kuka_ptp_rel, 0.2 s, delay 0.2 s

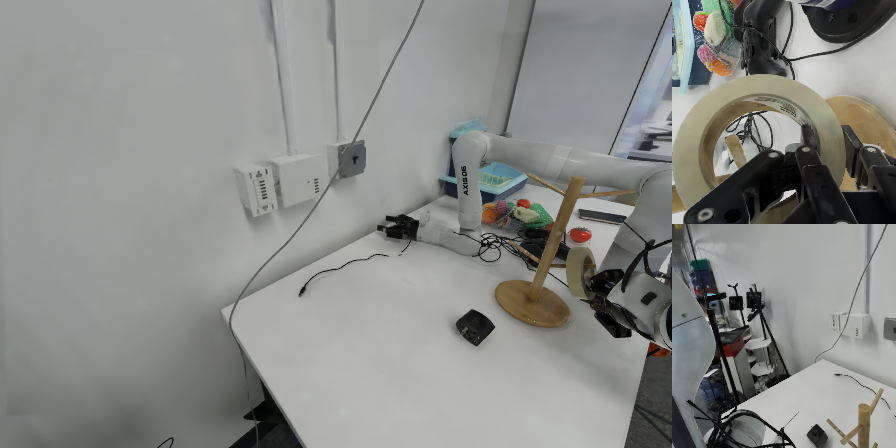R joints 0 24 -18 -145 -146 134 82, 469 -261 97, 57 -66 -49, -41 28 -87, 24. Camera 452 456 553, 70 -54 -48, -63 -78 -5

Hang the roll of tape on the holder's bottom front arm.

PTP_REL {A1 -0.09, A2 0.80, A3 0.12, A4 0.49, A5 -0.67, A6 0.02, A7 0.87}
GRIP(4.9)
